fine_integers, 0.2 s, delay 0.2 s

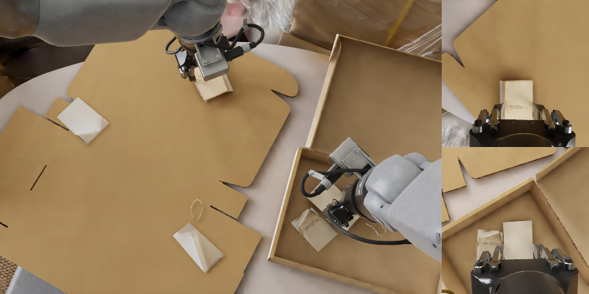R 399 -305 34, 7 15 -99, 91 -42 0, 45. L 546 -12 32, 4 -4 -100, -67 74 -6, 48. Camera 147 -187 1118, 25 9 -96, 35 -94 0
39930,-30505,3385,-25606,-16440,-2207,4472,54635,-1205,3193,-11135,29141,-860,4834

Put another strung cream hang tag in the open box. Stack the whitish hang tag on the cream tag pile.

39969,-30514,1988,-25625,-16430,-2220,3834,54722,-1345,2597,-10902,29199,-886,4116
